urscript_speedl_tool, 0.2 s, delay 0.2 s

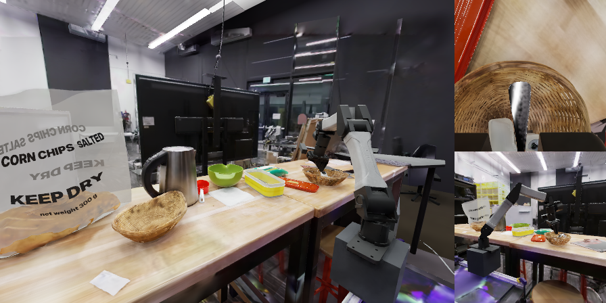R 536 249 941, -6 96 28, 22 -26 94, 7. Camera 327, 0 17 99, 100 -3 0

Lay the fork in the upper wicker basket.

speedl(in_tool([-0.008, -0.003, 0.003, 0.01, 0.00, 0.01]), a=5)
rq_move(255)
